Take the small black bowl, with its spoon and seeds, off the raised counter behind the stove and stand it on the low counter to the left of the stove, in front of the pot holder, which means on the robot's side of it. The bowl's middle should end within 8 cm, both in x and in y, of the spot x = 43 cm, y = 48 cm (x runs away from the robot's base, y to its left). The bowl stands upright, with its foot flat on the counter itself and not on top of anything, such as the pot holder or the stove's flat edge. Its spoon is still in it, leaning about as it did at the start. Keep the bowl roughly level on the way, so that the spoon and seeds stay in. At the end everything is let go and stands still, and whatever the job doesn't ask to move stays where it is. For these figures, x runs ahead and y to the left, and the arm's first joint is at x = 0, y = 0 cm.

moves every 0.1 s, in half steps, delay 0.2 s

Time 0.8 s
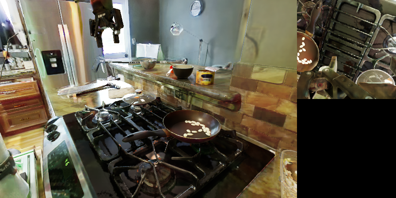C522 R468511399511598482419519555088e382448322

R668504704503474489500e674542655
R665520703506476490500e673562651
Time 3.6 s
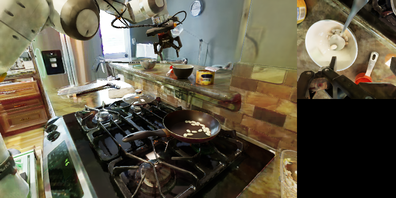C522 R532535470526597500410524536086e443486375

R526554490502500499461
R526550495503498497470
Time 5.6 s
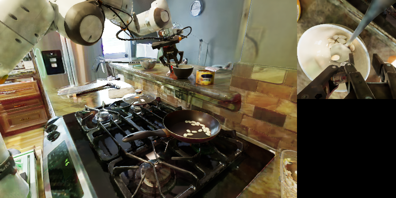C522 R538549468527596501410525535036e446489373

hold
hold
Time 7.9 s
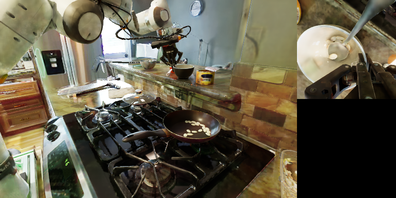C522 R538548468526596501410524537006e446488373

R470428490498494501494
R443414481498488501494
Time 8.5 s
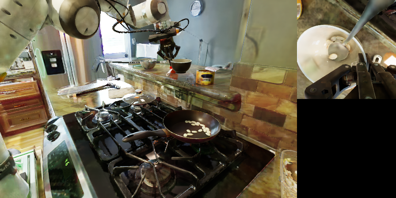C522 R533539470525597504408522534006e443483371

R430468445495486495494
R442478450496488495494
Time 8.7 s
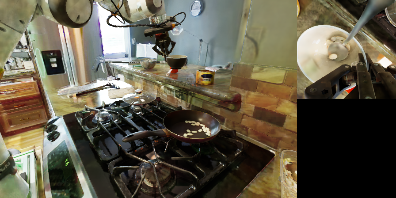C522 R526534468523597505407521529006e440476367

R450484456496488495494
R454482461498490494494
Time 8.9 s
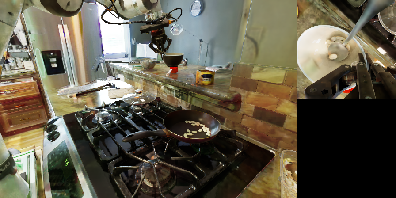C522 R521531465523597504406521526006e437471363

R459480464498490494494
R464478467498492494494
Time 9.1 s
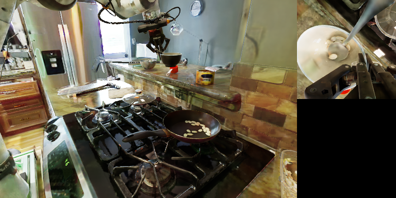C522 R519531464523597505405521525006e436469362

R466478468498492494494
R469480471501492496494
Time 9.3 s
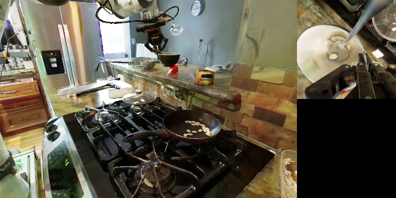C522 R517530464523597505405521523006e434467361

R470482473501492496494
R472482473501492496494
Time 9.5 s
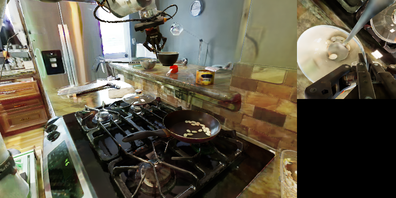C522 R515529463523597505405521522006e433466360

R476484474500494494494
R481486476500494494494
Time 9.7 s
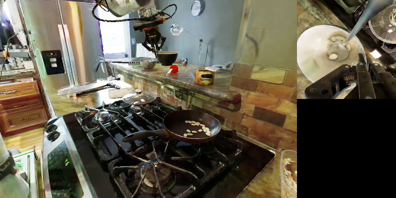C522 R513529462523597505405521521006e432464359

R485488477500496494494
R488488479500496494494
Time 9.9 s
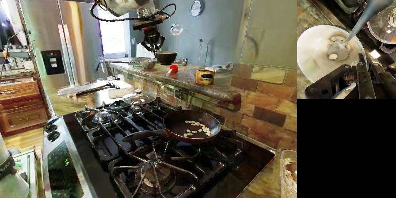C522 R513528462523597505404521521006e431464358

R490488480500496494494
R490488480500496494494
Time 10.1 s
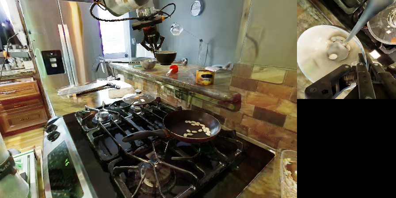C522 R512528462523597505404521520006e430463358

R488492480
R487498483
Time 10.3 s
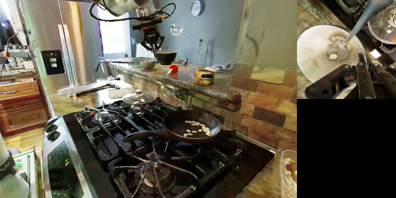C522 R513527461524597507405522520006e430462357

R486506487
R490512494
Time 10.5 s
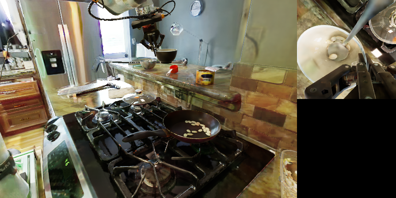C522 R512526460525596507405524520006e429461356

R498512499
R503508503
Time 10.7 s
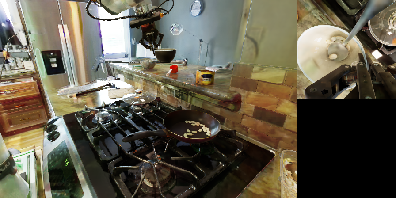C522 R511526459526596506405524519006e427460355

R505502505
R505498505
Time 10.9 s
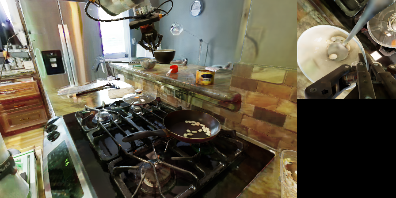C522 R510527459526596506405524518006e427460354

R504498507
R504498507
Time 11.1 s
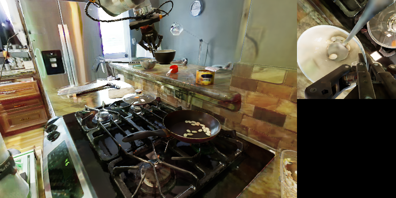C522 R510527458526596506405524518006e427460354

R504498507
R504498507
R504498507
R502500506
R502502506
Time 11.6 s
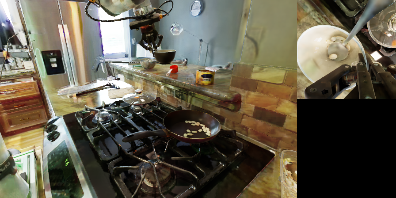C522 R511527459526596506405524519006e427460354

R501502504
R499502504
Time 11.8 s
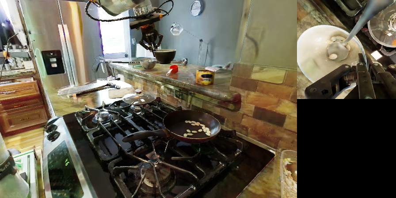C522 R511526459526596506405524519006e427460354

hold
hold
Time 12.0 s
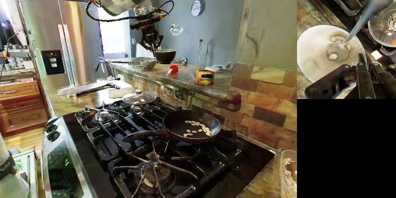C522 R511527459526596506405524519006e427460355

hold
hold
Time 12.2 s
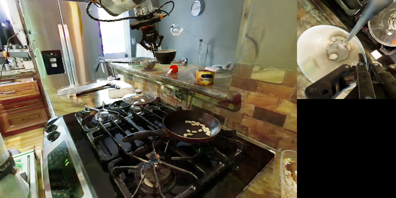C522 R511527460525596507405524519006e428460355

R499500496
R498500494
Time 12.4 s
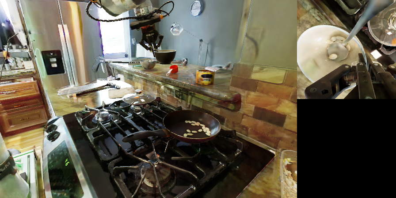C522 R511527460525596507405524519006e428460355

R498500494
R498500494
R487510504498496501494e499500502
R451538532496480501494e493500506
R395580569494456500494e487498514
R323628602494430500494e476496519
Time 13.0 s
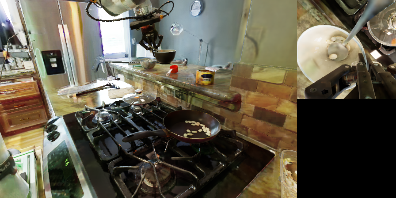C522 R510527460525597507404524517006e428460355

R353608583497442497494e479494512
R311632582498428494494e470492513
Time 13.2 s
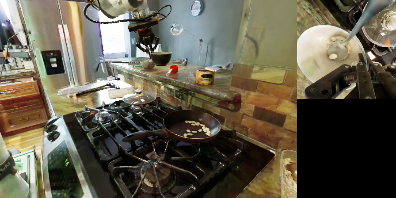C522 R503532465523597507403522506006e427461357

R271646571500412492494e463488510
R322616546500430494494e470488504
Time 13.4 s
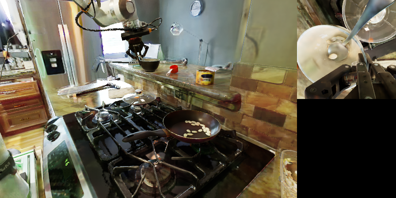C522 R488541474520598510403521489006e426461359

R270634532500418494494e464488506
R240638507503408495494e460486505
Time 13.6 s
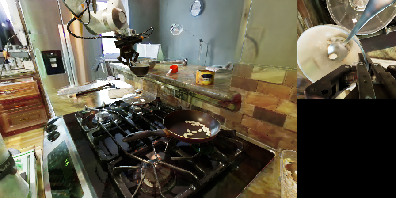C522 R472551480517598513407520469006e424461360

R301604496505426495494e468486499
R278608473506424498494e465486500
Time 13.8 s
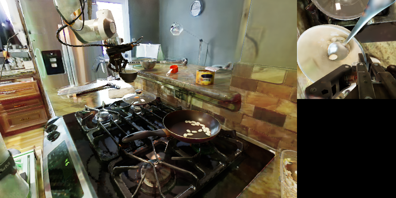C522 R455561484514598516415520451006e422461362

R286598454508424498494e466486497
R297590445508428500494e465486495
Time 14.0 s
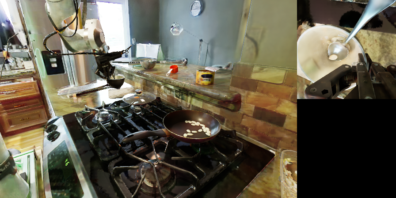C522 R435570484509598518427519434006e420461363

R341568445508444498494e469486494
R411538458508466498494e476486490
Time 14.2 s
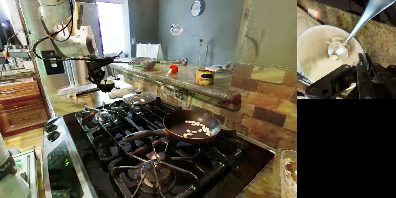C522 R419577483504598520440519422006e418461364

R470512475507484496494
R504498484507492496494
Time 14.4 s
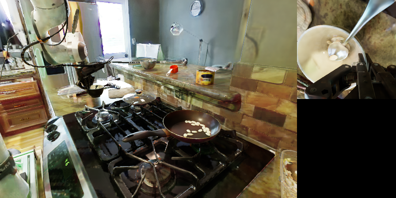C522 R405583479500598521452518414006e417460365

R511494489507496494494
R509494489507498496494
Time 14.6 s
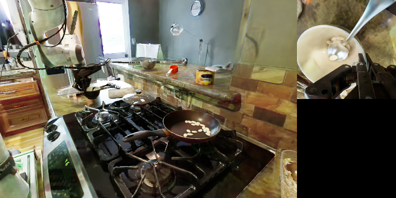C522 R403584478499598521455518412006e416460365

R507494490507500496494
R507494490507500496494
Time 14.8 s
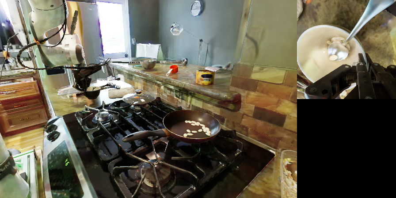C522 R403584478499598521456519412006e416460365

R507496488505500495494
R504496491
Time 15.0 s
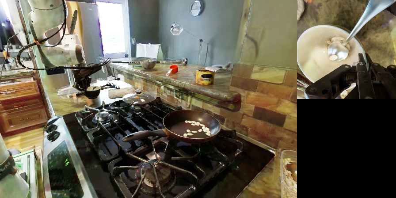C522 R403584478499597522456520412006e416460364

R503498495
hold
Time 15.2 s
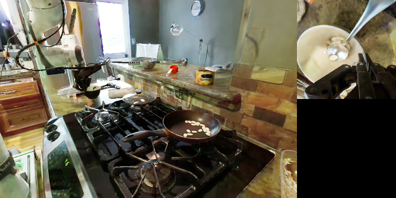C522 R404584476501597524458522412006e415459363

hold
R499502504
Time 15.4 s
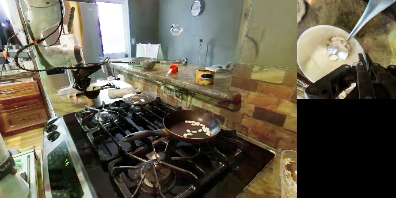C522 R404583476502597524458522412006e414458363

R497502505
R497502505
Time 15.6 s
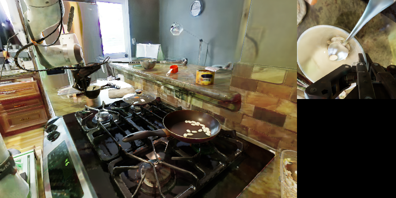C522 R404583476502597524458523412006e414458362

R495502505
R495502505
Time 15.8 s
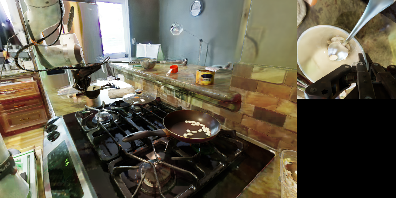C522 R404583476502597524457523413006e414458362

R495502505
R495502505
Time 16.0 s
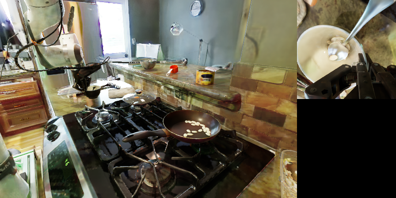C522 R404583476502597524457523413006e414458362

R495502505
R497502505
R497502505
R499502504
R499502504
R501502504
hold
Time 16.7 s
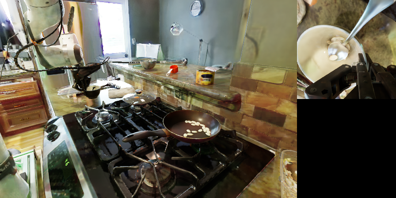C522 R404583476502597524457523413006e414458363

hold
hold
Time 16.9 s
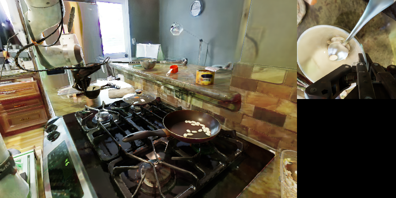C522 R404584476501597524457522413006e415459363

hold
hold
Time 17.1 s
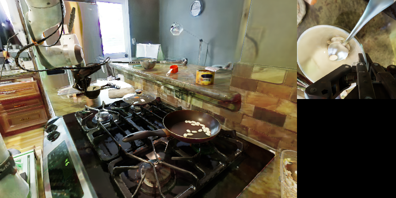C522 R404584477501597524456522413006e415459363

hold
R499506498
R499512498
R499512498
R500516500
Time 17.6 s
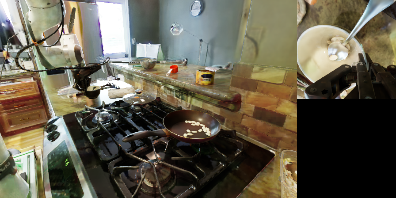C522 R404584477502597524457522412006e415459363

R498518501
R499514502
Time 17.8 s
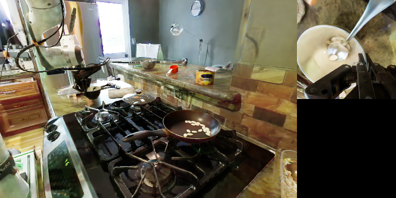C522 R404585476502597524457522412006e415459364

R497516503
R497516503
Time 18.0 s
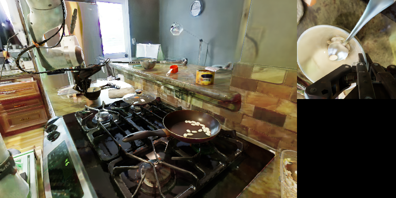C522 R404586476502597523457522412006e415460364

R499514502
R499514502
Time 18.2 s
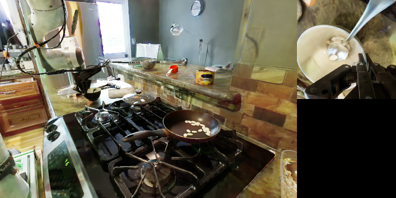C522 R404587476502597523458522412006e416460365

R499516504
R497514505
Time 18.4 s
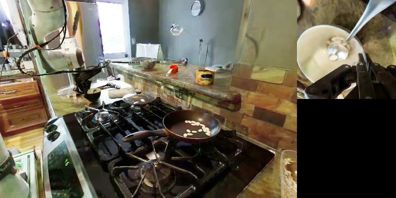C522 R404588476502597523458522412006e416460365

R497516505
R497516503
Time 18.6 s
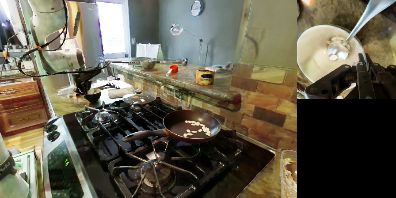C522 R404589476502597523458522412006e416461366

R497512503
R497514503
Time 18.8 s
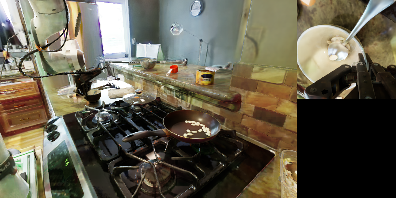C522 R404591476502597523458522412006e417462367

R500500500500500500494
R500500500
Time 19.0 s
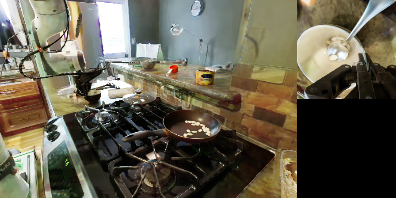C522 R404591476502597524458522412006e417462367

hold
hold
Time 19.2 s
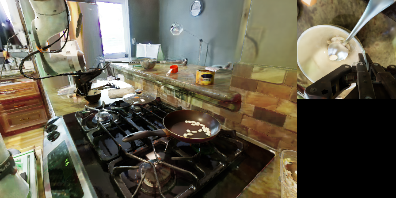C522 R404591477502597524458523412006e417462367

R499500498500500500540
R499500498500500500540
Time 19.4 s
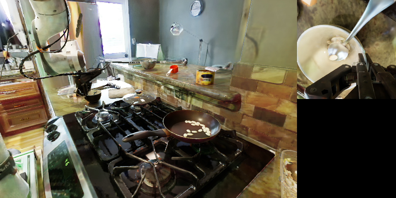C522 R404591477502597524458523412006e417462367

R499498498500500500540
R498498494498500501540
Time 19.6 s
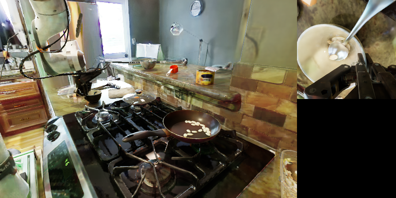C522 R404591477502597524458523412012e417462367

R498462484498500501540
R497426474498500501540
